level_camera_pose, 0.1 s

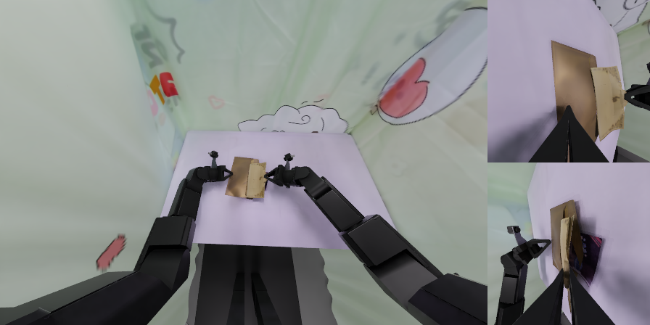R 104 563 251, -73 62 28, 62 78 -9, 8. L -65 609 289, 73 61 31, 68 -70 -22, 0. Base. Camera 629, 0 87 50, 100 0 0
R526641313427562528562578491008 L484652322573561531568430478000 B500500500

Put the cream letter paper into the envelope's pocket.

R528642313421555529555583494000 L483653322572562531569431479000
